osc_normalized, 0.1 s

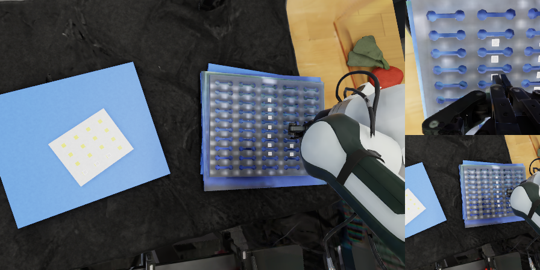R 533 -167 68, 0 1 -100, -6 100 1, 0. Camera 448 238 720, 10 -25 -96, 5 -96 26

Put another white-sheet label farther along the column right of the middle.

[-0.025, 0.159, 0.037, 0.000, -0.001, 0.060, 0.50]
